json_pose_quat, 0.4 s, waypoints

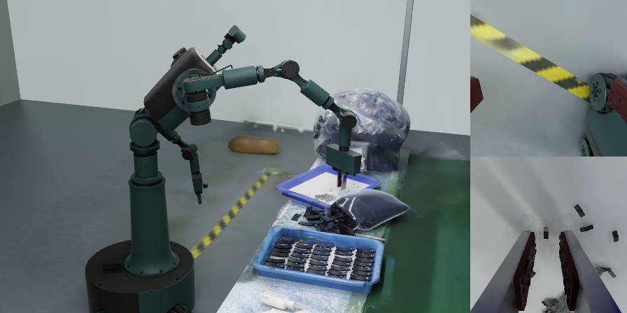R 806 -347 33, 0 0 -100, 42 -91 0, 15. L 300 412 -334, 10 1 -99, 2 -100 -1, 86. Base. Camera 148 -2238 864, 12 93 -34, 99 -13 0
{"right": {"position": [0.806, -0.347, 0.033], "rotation": [0.001, 0.976, 0.216, 0.000], "gripper": 0.015}, "left": {"position": [0.300, 0.412, -0.334], "rotation": [0.004, -0.999, -0.008, -0.050], "gripper": 0.086}, "base": [0.000, 0.000, 0.000]}

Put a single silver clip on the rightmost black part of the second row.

{"right": {"position": [0.806, -0.347, 0.021], "rotation": [0.001, 0.976, 0.219, 0.000], "gripper": 0.012}, "left": {"position": [0.301, 0.411, -0.334], "rotation": [0.003, -0.999, -0.008, -0.050]}}
